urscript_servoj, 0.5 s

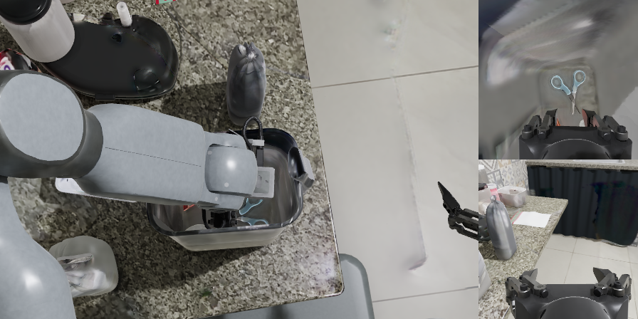R joints 44 -61 -106 139 42 -19 -16, 310 -328 243, 81 22 -54, 27 -96 2, 89. L joints 133 87 -63 -106 -84 32 4, 336 21 91, 3 -6 -100, -99 16 -4, 41. Camera 115 33 1337, 23 -3 -97, -14 -99 0
servoj([0.7684, -1.0589, -1.8431, 2.4285, 0.7286, -0.3288, -0.2838]) # right
rq_move(0) # right
servoj([2.3298, 1.5161, -1.1056, -1.8509, -1.4695, 0.5584, 0.0618]) # left
rq_move(137) # left

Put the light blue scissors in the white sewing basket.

servoj([2.4045, 1.5187, -1.1020, -1.8055, -1.4426, 0.5615, 0.0369]) # left
